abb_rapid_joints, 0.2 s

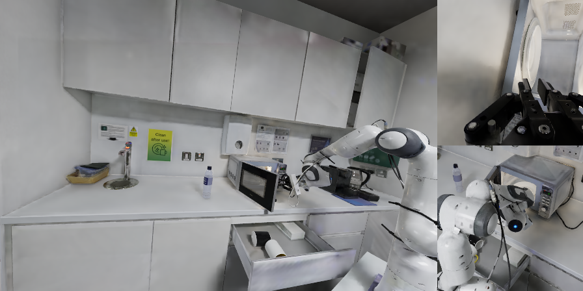R joints 5 2 -11 -133 141 155 -60, 638 -52 122, 90 15 -41, 40 8 91, 18. Camera -20 915 469, 86 -51 -10, -50 -86 11
MoveAbsJ [4.8,1.6,-11.1,-132.7,141.0,155.3,-60.3], vmax, fine, tool0;
g_MoveTo 18.4;

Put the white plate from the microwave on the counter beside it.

MoveAbsJ [5.6,11.0,-10.7,-123.9,148.3,155.5,-63.3], vmax, fine, tool0;
g_MoveTo 18.2;
